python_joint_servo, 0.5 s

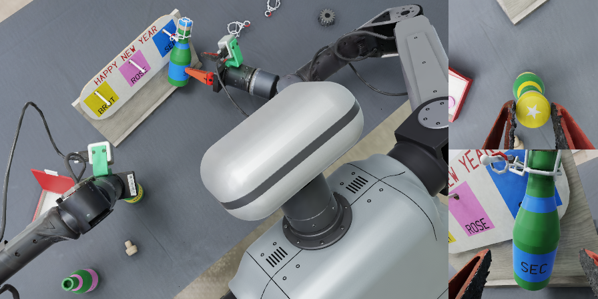R joints -2 135 -52 56 59 -59, 461 -115 135, 89 42 -20, 27 -81 -51, 68. L joints -35 126 -36 26 80 -62, 350 203 183, 31 -18 -94, -51 -86 0, 27. Camera 90 121 1064, 18 -15 -97, -64 -76 0
right.servo_j([-0.028, 2.349, -0.915, 0.971, 1.037, -1.031])
right.gripper.move(0.068)
left.servo_j([-0.619, 2.206, -0.620, 0.457, 1.399, -1.083])
left.gripper.move(0.027)

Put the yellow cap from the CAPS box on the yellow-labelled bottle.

left.servo_j([-0.603, 2.194, -0.603, 0.491, 1.392, -1.087])
left.gripper.move(0.000)
